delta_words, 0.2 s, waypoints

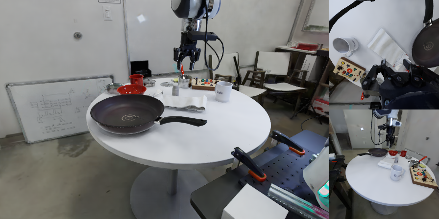R 103 210 845, -5 100 -1, -89 -5 -45, 65. Camera 402, 1 45 89, 100 -2 0

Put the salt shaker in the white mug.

R left 13 down 23 away 50 tipaway 1 cw 2 tipright 1 open 1
